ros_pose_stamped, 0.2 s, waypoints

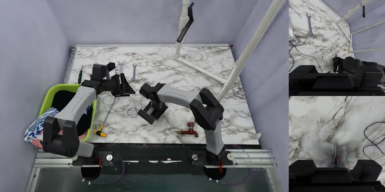R 280 -49 12, 0 0 -100, 63 78 0, 46. L 288 110 164, 34 -76 -55, -18 -63 76, 47. Camera -161 44 948, 49 0 -87, 0 -100 0
right_pose: {position: {x: 0.2804, y: -0.0493, z: 0.0121}, orientation: {x: -0.335, y: -0.942, z: 0.000, w: 0.001}}
right_gripper: {position: 0.0458}
left_pose: {position: {x: 0.2876, y: 0.1104, z: 0.1643}, orientation: {x: 0.881, y: -0.006, z: 0.195, w: 0.431}}
left_gripper: {position: 0.0466}

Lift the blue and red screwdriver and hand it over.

right_pose: {position: {x: 0.2798, y: -0.0500, z: 0.0114}, orientation: {x: -0.336, y: -0.942, z: 0.000, w: 0.002}}
right_gripper: {position: 0.0016}
left_pose: {position: {x: 0.2827, y: 0.1030, z: 0.1691}, orientation: {x: 0.865, y: -0.012, z: 0.184, w: 0.466}}
left_gripper: {position: 0.0472}
